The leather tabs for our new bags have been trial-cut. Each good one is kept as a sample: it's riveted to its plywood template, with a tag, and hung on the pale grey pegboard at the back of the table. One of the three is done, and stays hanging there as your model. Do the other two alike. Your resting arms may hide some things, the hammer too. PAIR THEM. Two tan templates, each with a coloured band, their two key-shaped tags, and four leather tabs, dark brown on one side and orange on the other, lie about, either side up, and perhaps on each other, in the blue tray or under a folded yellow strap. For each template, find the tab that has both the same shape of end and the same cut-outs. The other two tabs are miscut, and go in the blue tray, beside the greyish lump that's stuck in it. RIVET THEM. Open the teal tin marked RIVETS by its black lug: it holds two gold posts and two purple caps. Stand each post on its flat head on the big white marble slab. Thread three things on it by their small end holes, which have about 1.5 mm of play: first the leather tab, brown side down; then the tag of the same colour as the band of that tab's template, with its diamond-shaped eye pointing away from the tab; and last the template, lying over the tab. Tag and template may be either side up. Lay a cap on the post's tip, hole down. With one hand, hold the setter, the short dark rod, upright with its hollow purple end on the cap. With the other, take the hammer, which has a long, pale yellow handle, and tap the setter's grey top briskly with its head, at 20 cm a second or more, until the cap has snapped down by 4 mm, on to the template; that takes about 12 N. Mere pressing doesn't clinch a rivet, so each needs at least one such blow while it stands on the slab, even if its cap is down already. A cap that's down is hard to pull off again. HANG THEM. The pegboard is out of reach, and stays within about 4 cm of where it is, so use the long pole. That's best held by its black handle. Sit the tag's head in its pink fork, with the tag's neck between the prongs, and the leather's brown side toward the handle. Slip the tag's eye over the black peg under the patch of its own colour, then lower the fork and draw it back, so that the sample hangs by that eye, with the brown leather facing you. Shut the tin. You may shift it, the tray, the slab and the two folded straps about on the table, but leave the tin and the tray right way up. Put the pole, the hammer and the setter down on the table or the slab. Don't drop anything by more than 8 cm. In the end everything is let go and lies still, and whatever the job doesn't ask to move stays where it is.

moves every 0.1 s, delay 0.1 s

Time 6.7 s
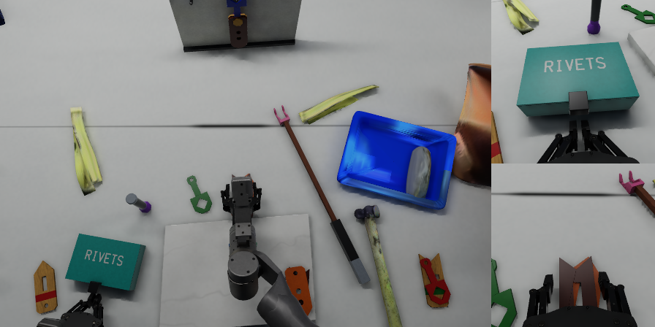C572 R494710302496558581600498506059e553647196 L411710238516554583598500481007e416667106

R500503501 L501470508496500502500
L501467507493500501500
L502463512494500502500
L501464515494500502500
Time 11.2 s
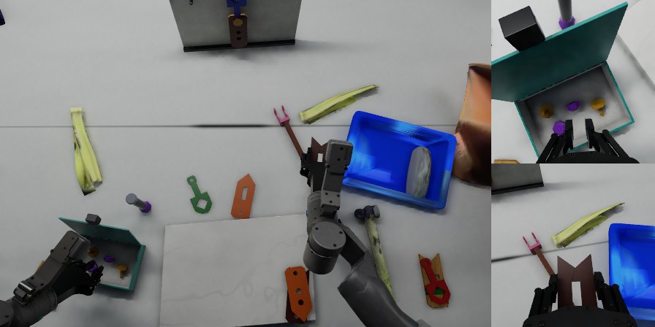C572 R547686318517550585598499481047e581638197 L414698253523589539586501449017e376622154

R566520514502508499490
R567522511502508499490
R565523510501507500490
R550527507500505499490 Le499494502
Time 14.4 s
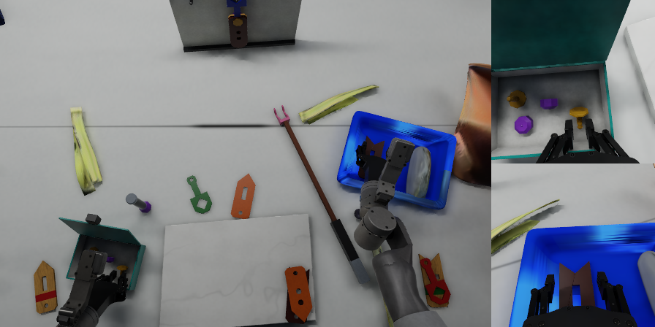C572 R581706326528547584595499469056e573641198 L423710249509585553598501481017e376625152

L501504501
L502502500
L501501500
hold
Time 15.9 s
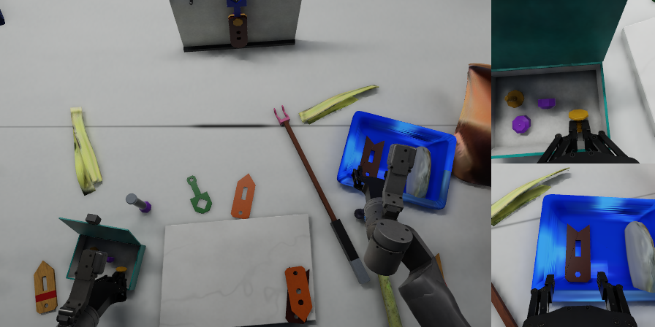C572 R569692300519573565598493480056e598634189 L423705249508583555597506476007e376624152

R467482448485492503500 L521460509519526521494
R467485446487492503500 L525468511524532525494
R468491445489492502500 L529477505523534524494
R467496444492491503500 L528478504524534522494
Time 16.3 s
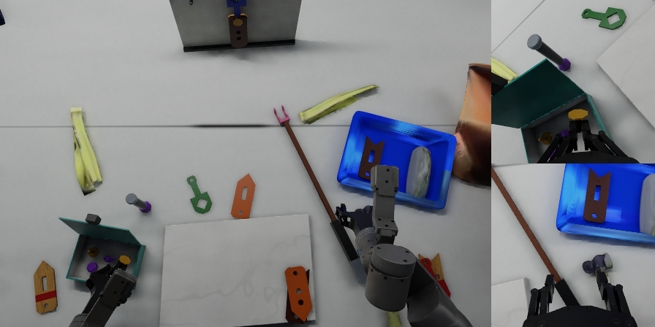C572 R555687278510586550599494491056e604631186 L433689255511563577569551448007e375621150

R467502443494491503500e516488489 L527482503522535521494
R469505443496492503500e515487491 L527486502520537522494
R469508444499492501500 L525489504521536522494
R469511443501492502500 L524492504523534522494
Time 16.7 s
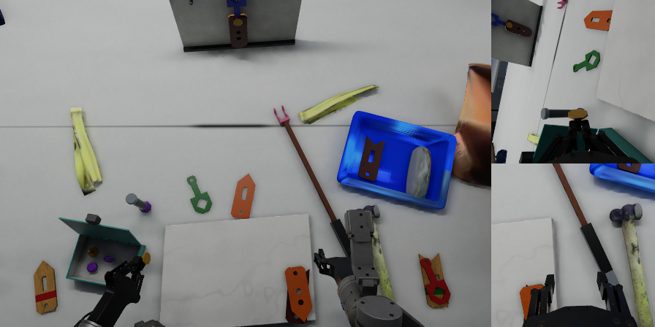C572 R542688255501589546600497502056e609629181 L446681257540543581515584448007e374619148

R467517441501491502500 L526498502521534524494
R469518442502492501500e504501494 L528502502519534527494
R474519452502494501500e501498500 L526505502520534527494
R482516465502494501500 L526508501519534527494
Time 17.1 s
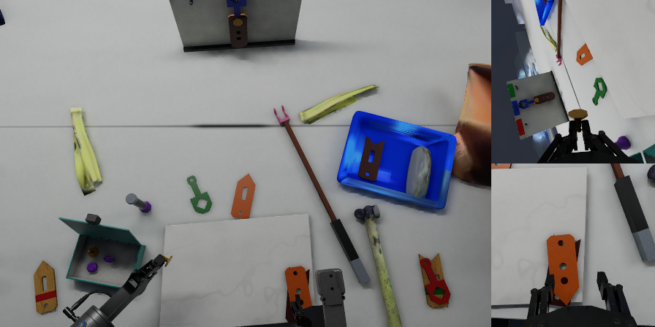C572 R530696233495587549599499512056e611631178 L458682256564540566460590485007e375622152

R490512482501497501500 L525513500519533528494
R496510491 L525514500520533528494e511518523
R499504498e499492505 L524517498520532528494e512517523
Re500489507 L524517498521531528494
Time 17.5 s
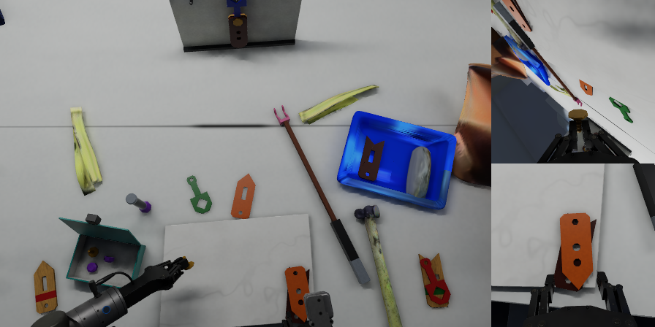C572 R528700228493587549599500514056e611632178 L468690254571554545430561538007e379627161

R501498502 L524518497522530529494
L525519496523530529494
L522522495520527524494
Re499490506 L520524494517522520494
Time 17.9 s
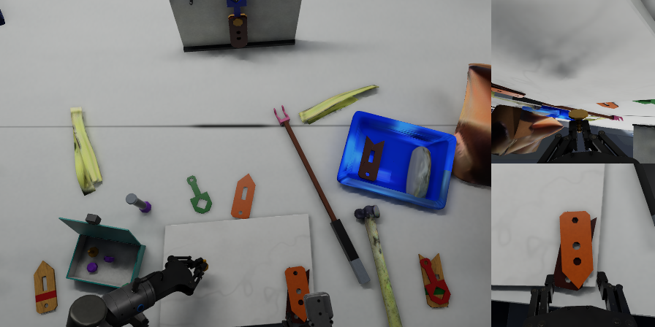C572 R528699229493587549599500515056e610629180 L477699253562570536441512580007e384630170

Re499488507 L510520497509511511494
R500498502 L506512497502503502494
L500508500
L500506499
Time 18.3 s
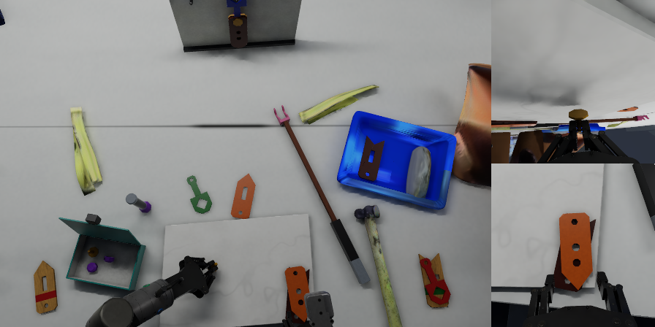C572 R528699229493587550599500515056e610627181 L479705252559573536448499585007e386631174

Re499491505 L500502500
Re499491505
hold
hold
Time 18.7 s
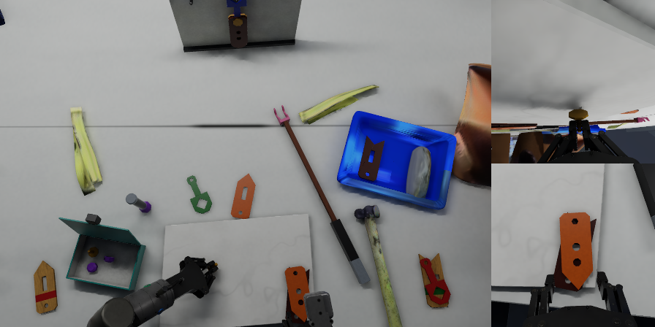C572 R528699229493587549599500515056e610625182 L479706252558573536448499585007e387631174

hold
R500507505 L500501500500500500516
R501512510 L500502500500500500516
R504516511 L500502500500500500513
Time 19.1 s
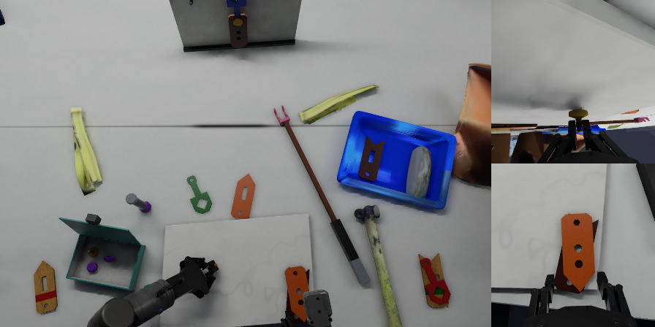C572 R528701231492586550599500515056e610626183 L479706252559572536448499585019e387631174

R503519508
R502515504e497497504
R502510500e498494505
R502503501
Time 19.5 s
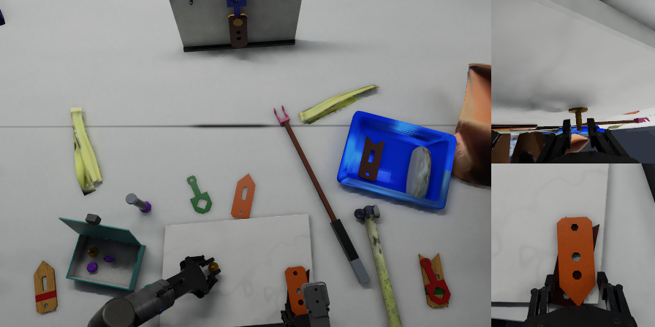C572 R528707233492587549599500515056e608626184 L479706252559572536448499585022e387631174

R502501502
R501500502
hold
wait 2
R501500501500500500460 L500490500500500500537
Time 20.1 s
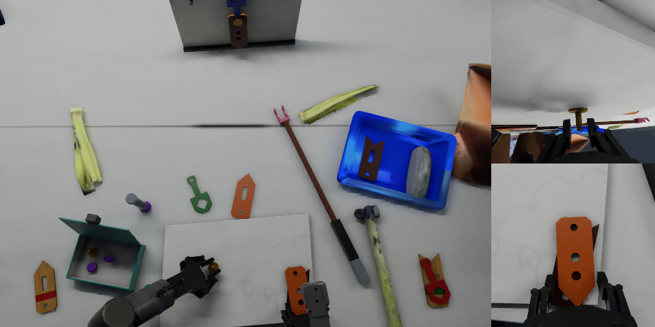C572 R528707233493587549599500515056e608625184 L479706252559572536448499585022e387631174

R500500500500500501460 L500480500500500500538
R501501500500500500460 L500467503487496491525
R501501500500500500460 L501460505474491482507
R500490500500500500460 L498461514470486478500
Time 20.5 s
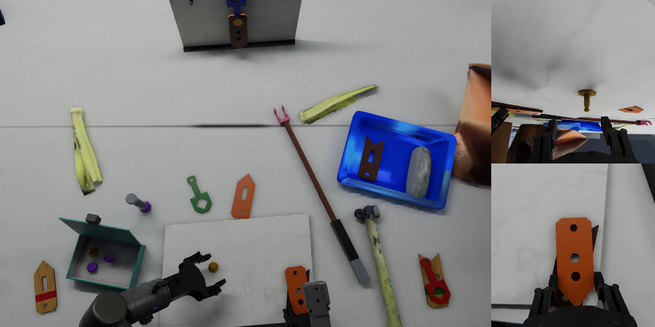C572 R528707233492587549599500515047e609624184 L480696251566571524444524580059e387630175

R500480500e502484503 L500467512468484475500
R512467518501502500490e508475499 L498474511467483473500
R526461535502505500490 L497479509468482471500
R535461550504508500490 L496485508469479472500
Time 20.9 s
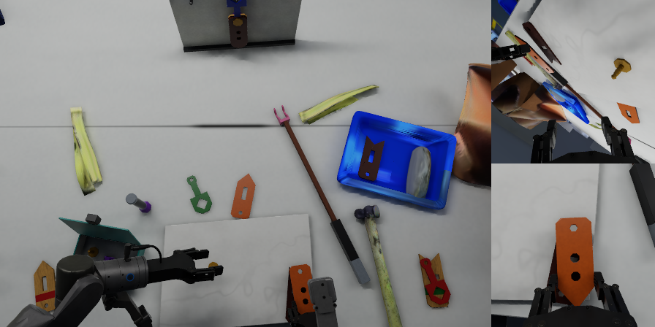C572 R534697238495587548599500511047e611618183 L481683255587547513452578540059e388632175

R538466554503509500490 L495490507469477474500
R541472555503509500490 L494494505470477474500
R542475557503509500490 L494497505470477474500
R544484556502510500490 L496501504469478475500
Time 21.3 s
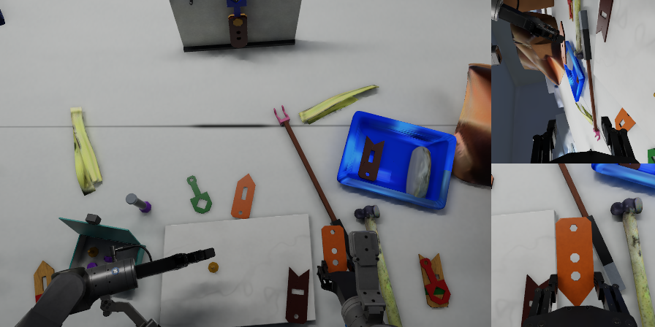C572 R550686260501586551600499499047e613612182 L480678258593519530485598486059e387637170

R544489558503510500490 L497503504468478475500
R544500556502510500490 L499508505466477479500
R544506556502510500490 L501511506464478482500
R543515554502510500490 L505510509464477486500
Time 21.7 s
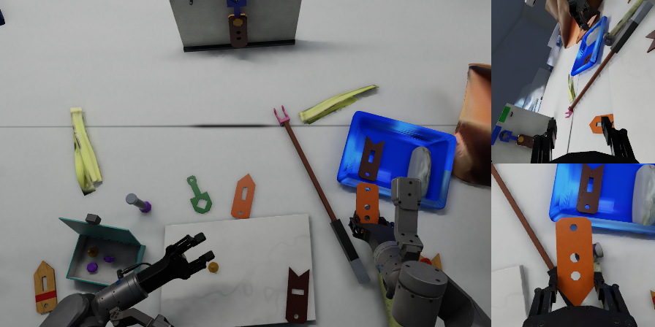C572 R568685283508584553599500485047e609612186 L479680263582511556529576442059e385639165

R542523552501509499490 L507512512464475489500
R541530549500509499490 L512511515465473491500e510515505
R541532548500509499490e461522526 L516513518467472492500e522526515
R531535535500507499490e461524521 L521513524468470495500
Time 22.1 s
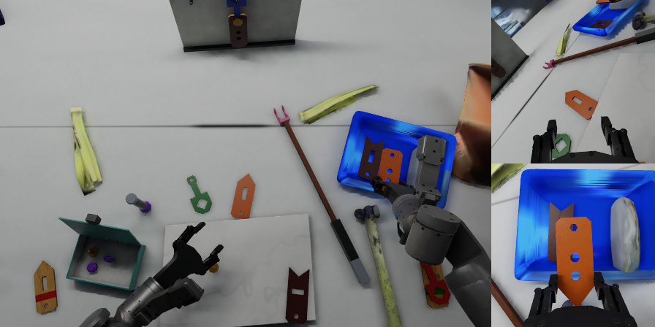C572 R585695305516583554597499474047e598617194 L481688270557538573565533432059e392645169

R519537522500505501490 L523517529467470500500
R509530510 L529515535470469500500
R505523502 L529516539472466499500
R501515500 L526518531478471497500
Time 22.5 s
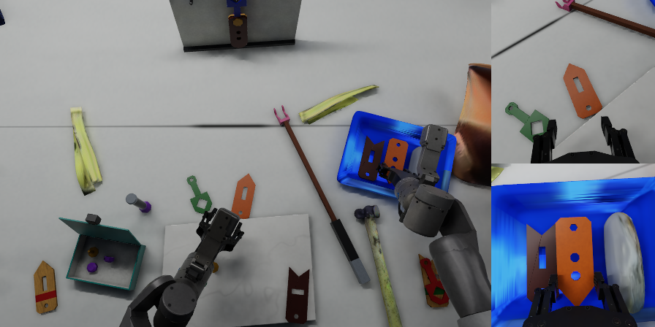C572 R589706311517583553595500470047e587624200 L490699283521573565592508462059e417656183

R500510500 L520517524485477495500
R501505500 L507514513493488497500
R500503499 L503508504498497499500
L497504502e495495504
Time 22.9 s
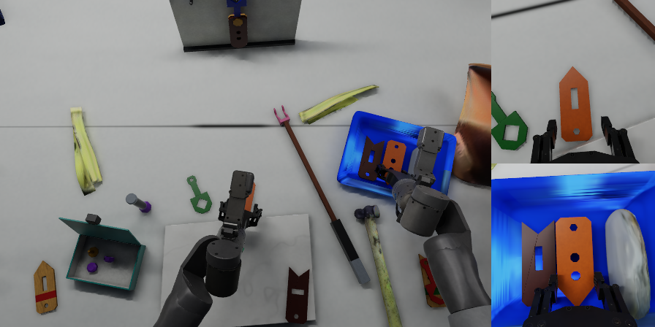C572 R589708311517583553595500469047e584625201 L495705289512581558598500480059e438658190

Le495495504
L496497503
L498499501
L498499501
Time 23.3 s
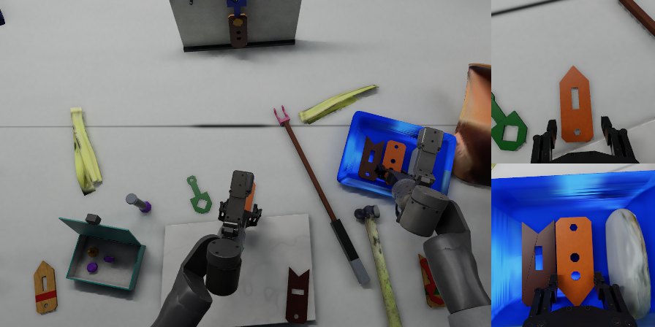C572 R589708311517583553595500470047e584625201 L495705289512581558598500480059e438657191

L499499501
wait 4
R500500500500500500514 L500507504
R500500500500500500509 L501514508
R500500500500500500507 L501518507500501501500
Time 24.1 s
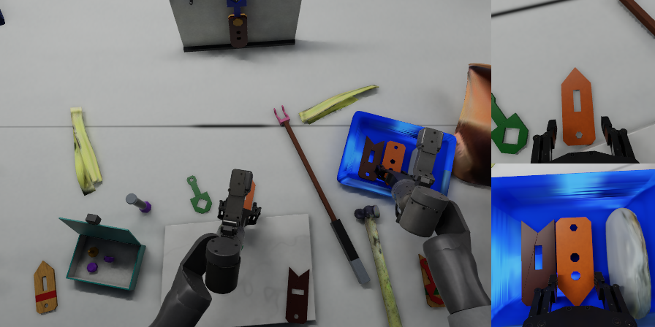C572 R589709311517583553595500470056e584625201 L494708291512581558598500480059e438657191

L503518505
L502513502
L502508499
L503503499e497497502
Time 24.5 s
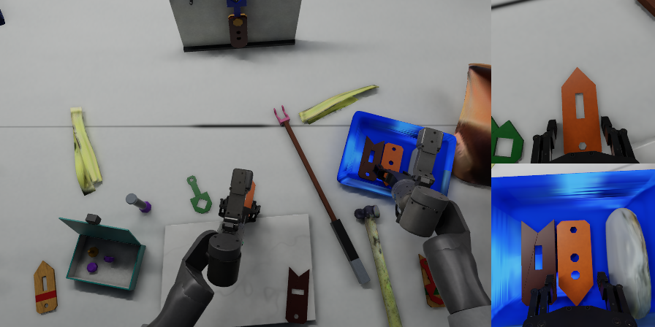C572 R589709311517583553595500470056e584625201 L495712292511580558598501480059e439656192

L502502499e497497502
L499502499
L499502499
L499502499
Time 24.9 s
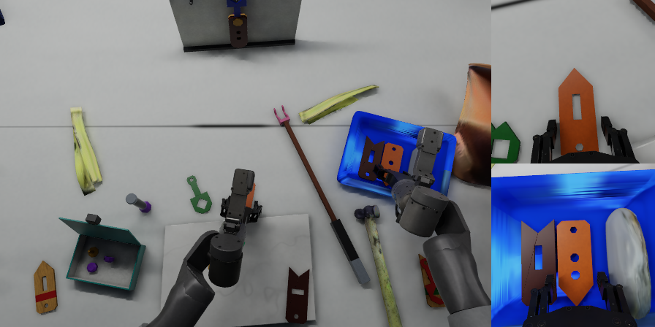C572 R589709311517583553595500470056e585625200 L495712292512580558598501479059e438655193

L499502499
L499502499
L499502499
L499502499
R500491499 L499501499500501500460
R500481497 L499500499500501500460
R504472483501496500500 L500501499499500500460
R507470467501492500500 L501501499499500500460
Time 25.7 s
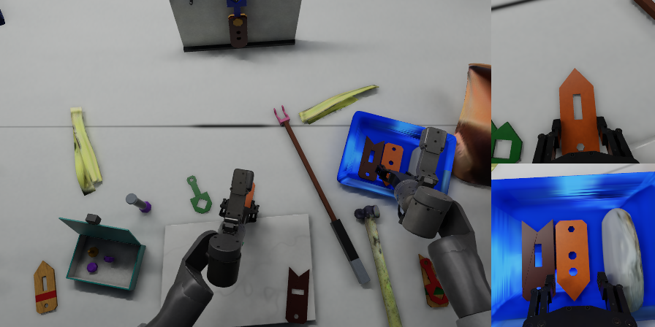C572 R589703308516583553596499472056e594622195 L495712292512580558598501479047e438655193

R514479451501488501500 L501492500500500500460
R513488444501484501500 L501483501
R516497438501484500500 L495469498497510496490
R515499438501484500500 L488460494494520493490
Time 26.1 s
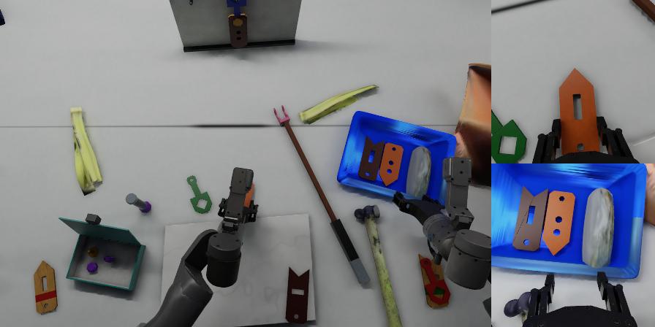C572 R596697286505582557600500492056e616615177 L494707291517582555596498473047e433652194

R516502437500484500500 L471469484490528492490
R517504437500485500500 L460479477487534491490e437436512
R517507438500485500500 L447486467486522500490e444447503
R516509439500485500500 L436485459486510508490e451460494
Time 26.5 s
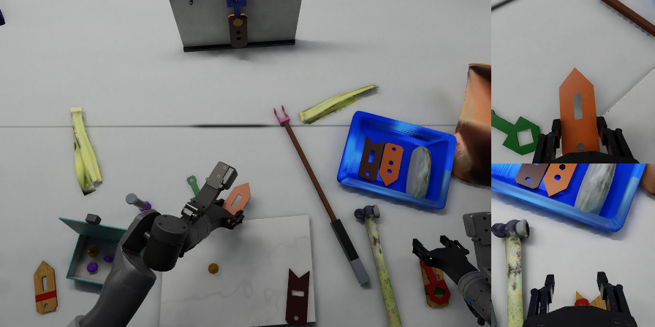C572 R602698261491581558599499517056e627610154 L484699280541587528579482441047e417641196

R514513450500489500500 L445487469496484517490
R511515462500493501500 L472491468503470521490
R504512480499496501500 L473494459508458522490e486509485
R502510493 L464495446511447525490e483491492
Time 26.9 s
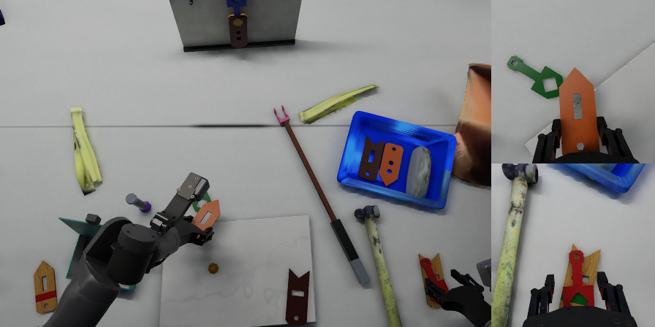C572 R606703245483581556596500529056e630607141 L471696276523590536590494457047e405634192

R500505501 L462500428513449515490e469492479
R501503500 L460505411514454506490e458496465
L469510417509471499490e460497463
L485510438506487494490e468496468
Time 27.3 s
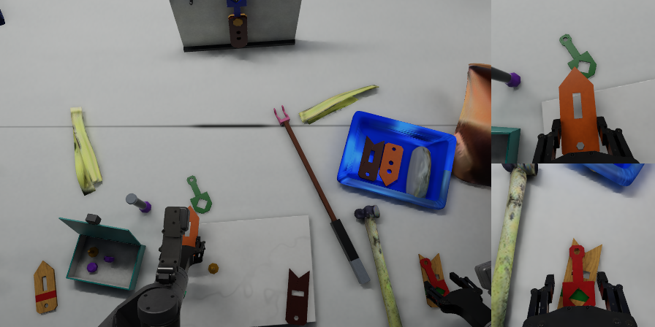C572 R606704246483581556596500529056e630607141 L461695258495582557600504504047e397634186

L498504476503499496490
L501499497
L501498501
L502498500
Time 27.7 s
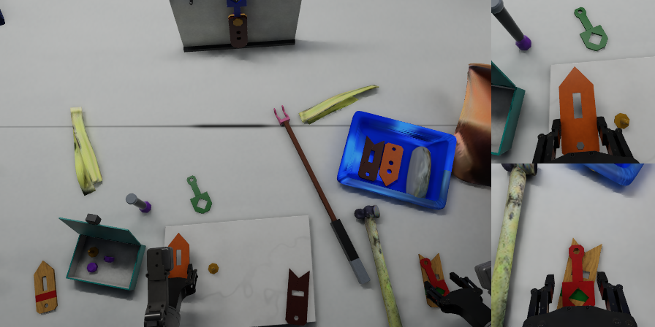C572 R606704246483581556596500529056e630607141 L460697252497581559600501505047e391633180

L502498500
L502498501
hold
hold
R500500500500500500471 L511499505
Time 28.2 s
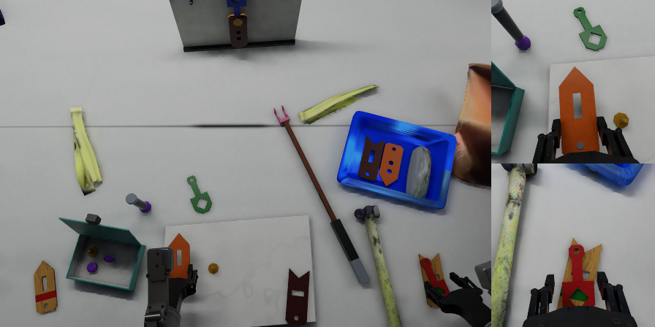C572 R606704246483581556596500529056e630607142 L460696252497581559600500505048e393633181

R500500500500500500471 L521500509
R500505505501500500482 L532500512499500500490
R499511511502501500500 L537501514
R499516510 L533504512499500500490e529497526
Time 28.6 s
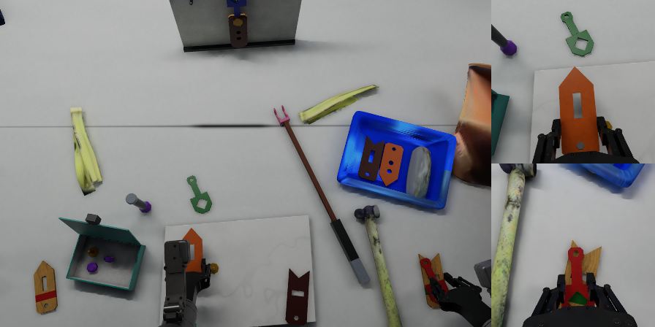C572 R606706248483580558596499529027e629608144 L471696256496581559600501505048e399635187

R499518507501500500500 L524508509e522493521
R501513503 L511507506
R501509499 L504507501
R501504500 L500505500
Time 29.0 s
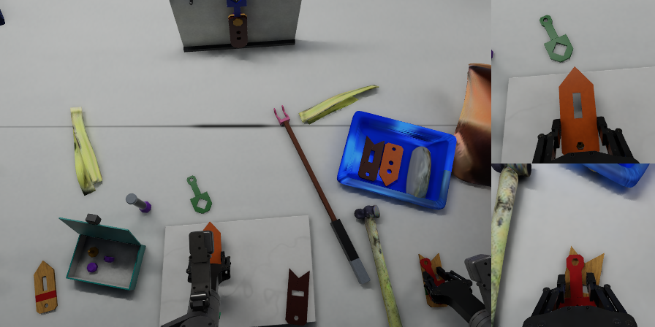C572 R606711250483579559596499529027e629610148 L477699259496581558600501506048e406634193

L501503499e501494503
Le501494503
hold
hold
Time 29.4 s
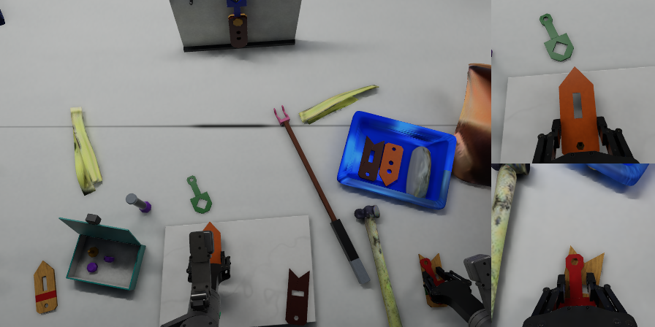C572 R606711250483579558596499529027e629610148 L477700259496581558600501506048e406633194

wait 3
L500503499
L500506499
L500508499
L500508499e501491505
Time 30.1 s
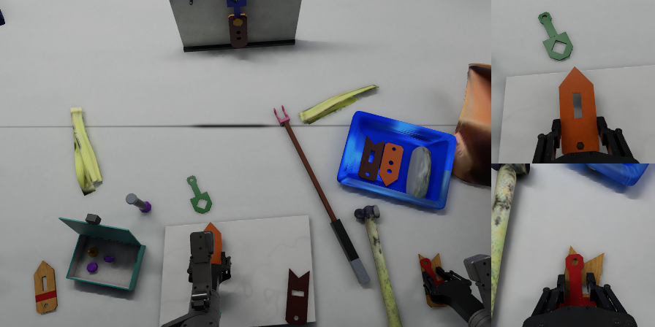C572 R606711250483579559596499529027e629610148 L477701258496581558600501505048e407633194

L500507499e501488506
L498504502
L499506501
L500506500
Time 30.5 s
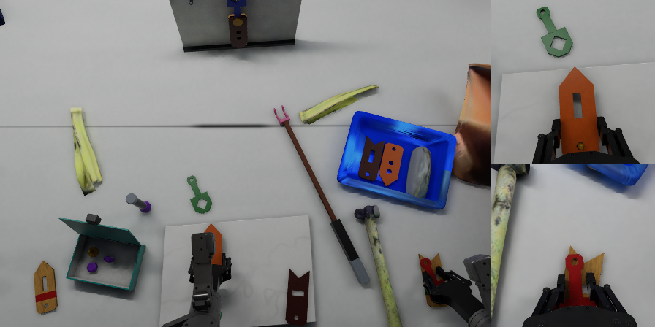C572 R606711250483579559596499529027e629610148 L477704258496581558600501505048e407631195

L500507500e502493504
L500507500e503491505
L499504501
L500502500
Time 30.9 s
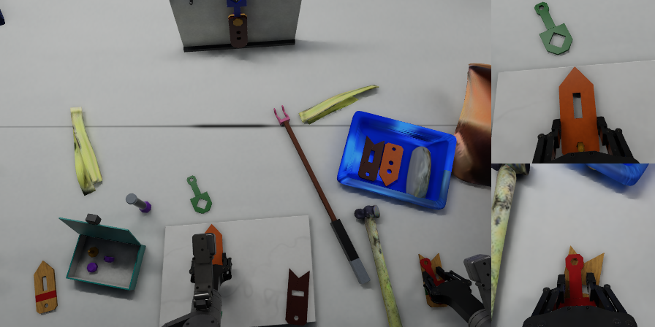C572 R606711250483579559596499529027e629610148 L477707258496581558600501505048e408630196

L500501501
hold
hold
hold
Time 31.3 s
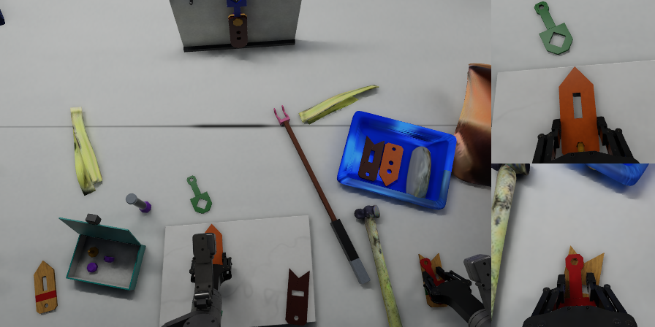C572 R606711250483579559596499529027e629610148 L477707258496581558600501505048e408629196

hold
R500501500500500500472 L500500500499500500514
R500502500500500500472 L500500500499500500513
R499501500500500500484 L500499500500500500511
R499501500500500500485
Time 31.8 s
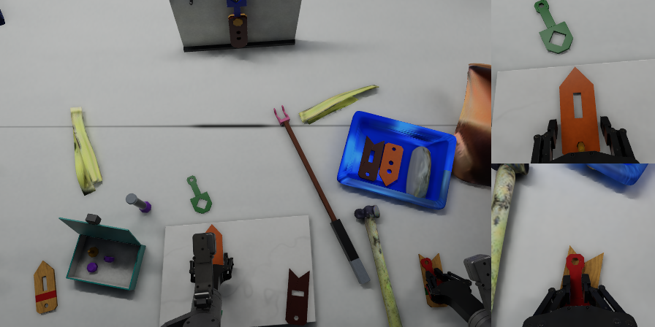C572 R606712250484579559596499528015e629610148 L477707258496582557600501505059e408629196

R499490499500500500486 L500489500
R499480499500500500486 L499480500
R481463500 L475476498e478477491
R462453500501501500490 L452477493500498500500e461474478
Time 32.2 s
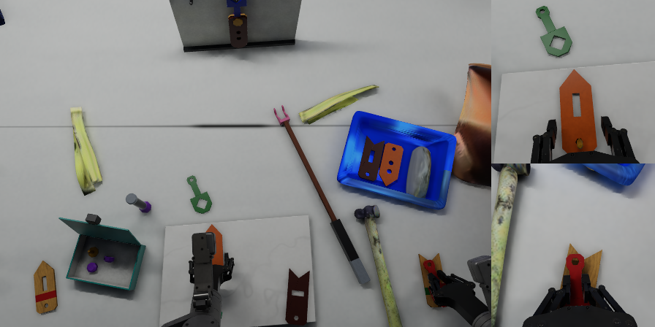C572 R604706248485580557596498527015e629609145 L475701257497582557600500505059e403626193

R445450499501501501490 L435482491501496501500
R440452497501501501490 L434487488500497500500
R435457496501500501490 L430490486500497500500
R433461496502500501490 L431489487500496500500
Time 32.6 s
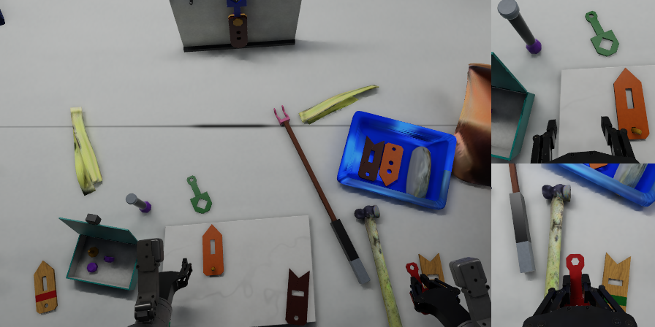C572 R582688246487581557597499523015e629607145 L448695254495581558600500509059e387617178

R429469495502500500490 L431492486500496501500
R427475495501500500490 L431493486501496501500
R424485494501500501490 L430498483500495500500
R424492495501500501490 L430500483500495500500
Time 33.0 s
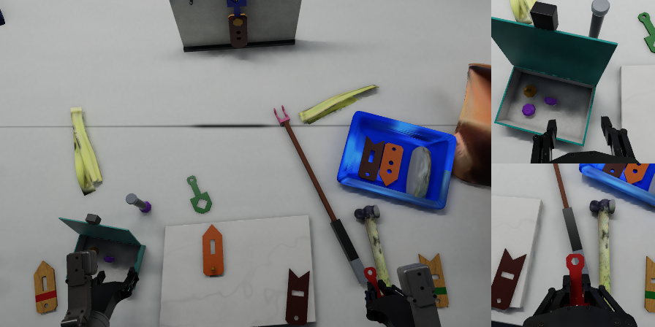C572 R554679244490580559598499519015e624609161 L421692248492581558599500513059e376612156

R424503492500500501490 L430505481500495500500
R425509493500500500490 L430510480500494500500
R427517492499500500490 L433518477499494501500
R428521493500501501490 L435522476499494501500
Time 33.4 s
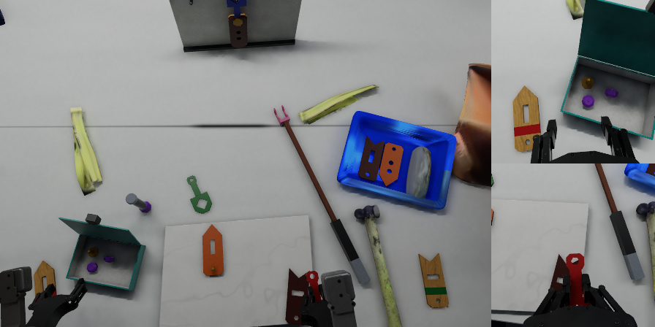C572 R525682242491580559599499517015e608616185 L394695242489580559598500519059e372609138

R431525492 L449524478499495500500
R432528492499501500490e431513538 L460524482499495500500
R443525494e437504529 L480518490499497500500e500495501
R453519497 L492512494e500496505
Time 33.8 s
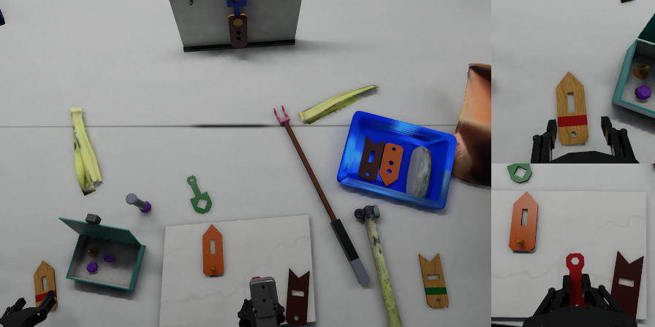C572 R498693239492581558599500514015e584623201 L378703235485580558597500525059e373608132

R470512499500501499490 L501506498
R481509498e475492508 L500504498
R492503501e487488506
R498497504
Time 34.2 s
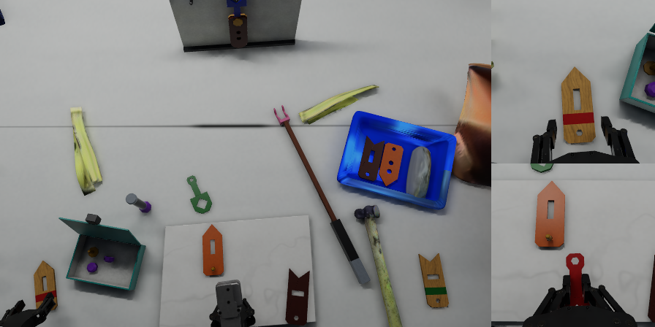C572 R489697238493582557599499513015e572623205 L378705235485580558597500525059e373607132

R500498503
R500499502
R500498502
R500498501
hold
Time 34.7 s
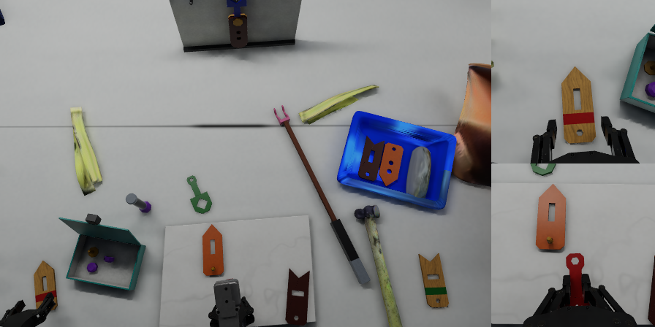C572 R489697239493581558599499513015e570622206 L378705235485580557597500525059e373607133

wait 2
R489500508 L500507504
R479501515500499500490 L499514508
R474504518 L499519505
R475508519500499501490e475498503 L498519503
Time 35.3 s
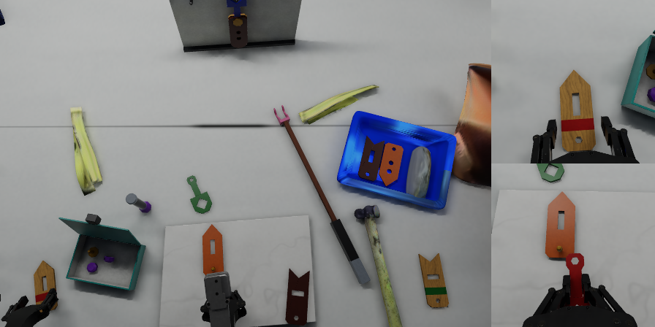C572 R483697244492581558599499514015e566622207 L378709238485580558597500525059e372608136

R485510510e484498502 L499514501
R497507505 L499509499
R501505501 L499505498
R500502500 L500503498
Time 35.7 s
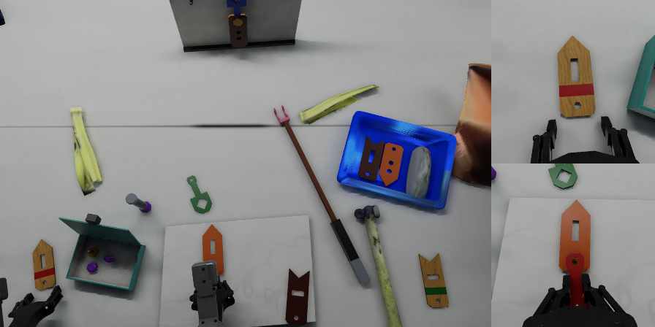C572 R479700246491581558599500515015e561621207 L377713238485580558597500525059e372610139

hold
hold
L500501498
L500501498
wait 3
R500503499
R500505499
